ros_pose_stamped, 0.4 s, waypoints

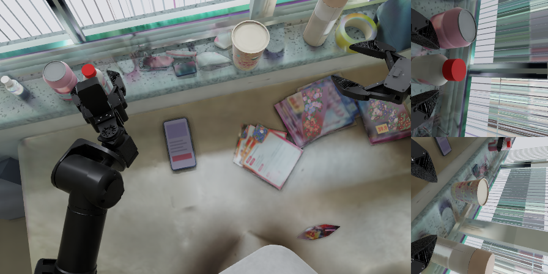R 519 -391 300, 71 60 -36, 67 -73 10, 84. L 646 190 239, 90 20 -39, 21 -98 -1, 66. Camera 190 12 1021, 29 -7 -95, -23 -97 0
right_pose: {position: {x: 0.5186, y: -0.3908, z: 0.2997}, orientation: {x: -0.757, y: -0.325, z: -0.542, w: 0.165}}
right_gripper: {position: 0.0841}
left_pose: {position: {x: 0.6457, y: 0.1896, z: 0.2386}, orientation: {x: -0.828, y: -0.086, z: -0.550, w: 0.062}}
left_gripper: {position: 0.0663}

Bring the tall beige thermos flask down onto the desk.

right_pose: {position: {x: 0.5482, y: -0.4396, z: 0.3141}, orientation: {x: -0.750, y: -0.219, z: -0.608, w: 0.141}}
right_gripper: {position: 0.0839}
left_pose: {position: {x: 0.6188, y: 0.1828, z: 0.2624}, orientation: {x: -0.829, y: -0.084, z: -0.549, w: 0.063}}
left_gripper: {position: 0.0679}
